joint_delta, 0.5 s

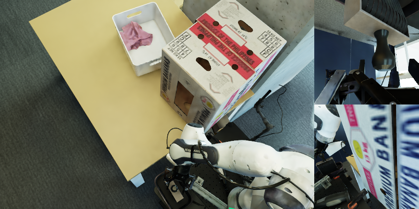R joints 36 -5 -19 -156 52 118 -147, 246 244 182, -45 62 -65, -82 -58 1, 70. Camera 241 366 1509, 28 -22 -93, -61 -79 1

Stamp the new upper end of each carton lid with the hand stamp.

R510519505506514521486460
